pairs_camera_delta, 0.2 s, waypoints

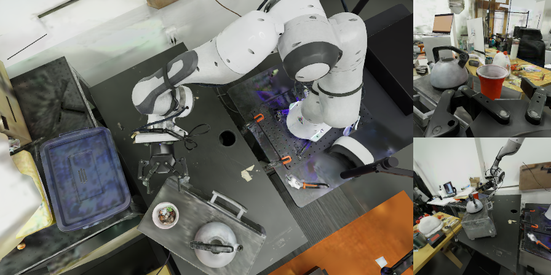R -129 170 854, 7 98 -17, -100 7 -2, 88. Camera 1187, 0 -26 -97

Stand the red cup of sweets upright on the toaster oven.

position x=+0 y=+0 z=-1 rotation rx=-0.2 ry=-0.4 rz=-0.4 grip=+1
